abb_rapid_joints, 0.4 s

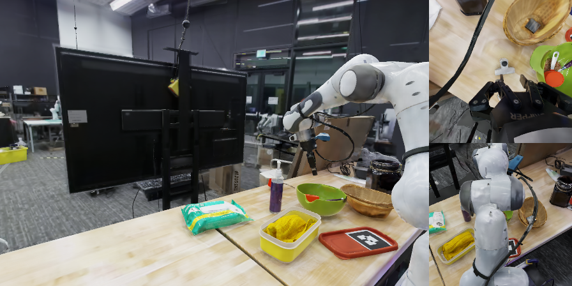R joints -28 28 -6 -91 -14 108 -58, 499 -406 115, -29 -14 -95, -49 87 2, 50. Camera -20 613 429, 79 -59 -18, -60 -80 3
MoveAbsJ [-28.4,28.1,-5.9,-90.6,-13.7,108.1,-58.3], vmax, fine, tool0;
g_MoveTo 50.0;

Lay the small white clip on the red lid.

MoveAbsJ [-29.5,29.2,-6.8,-92.3,-16.6,112.6,-61.9], vmax, fine, tool0;
g_MoveTo 49.6;
